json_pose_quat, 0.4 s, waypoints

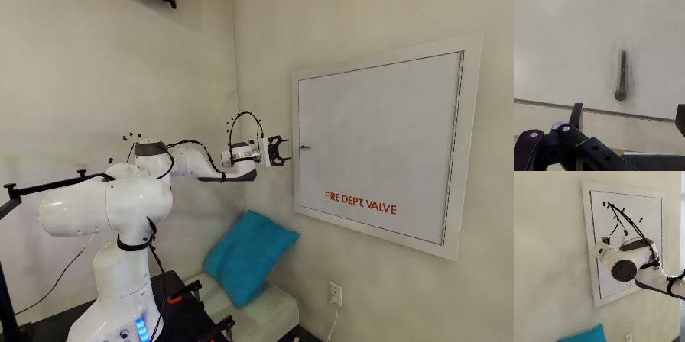R 844 300 363, 93 -35 8, 4 -11 -99, 87. Camera -68 -633 526, 59 78 -20, 79 -61 -5
{"arm": {"position": [0.844, 0.300, 0.363], "rotation": [0.390, -0.410, 0.540, -0.623], "gripper": 0.087}}

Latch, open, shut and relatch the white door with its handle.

{"arm": {"position": [0.828, 0.292, 0.365], "rotation": [0.388, -0.412, 0.567, -0.598], "gripper": 0.086}}
